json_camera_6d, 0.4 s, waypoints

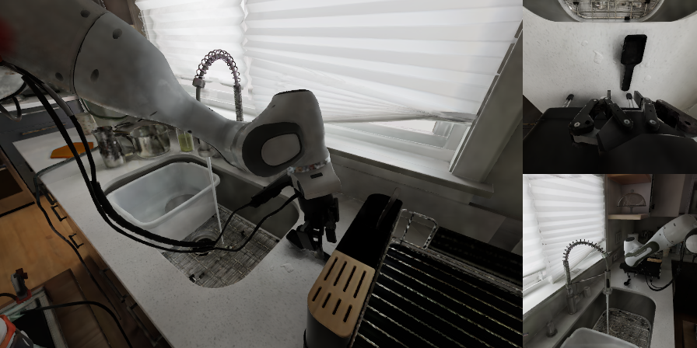R 147 166 516, 26 91 31, 65 -41 65, 52. Camera 479, -2 -85 -52
{"arm": {"position": [0.147, 0.166, 0.516], "rotation": [-0.717, -0.032, 0.696, 0.645, -0.409, 0.646], "gripper": 0.052}}

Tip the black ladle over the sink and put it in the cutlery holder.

{"arm": {"position": [0.152, 0.167, 0.519], "rotation": [-0.727, -0.042, 0.685, 0.637, -0.415, 0.650], "gripper": 0.052}}
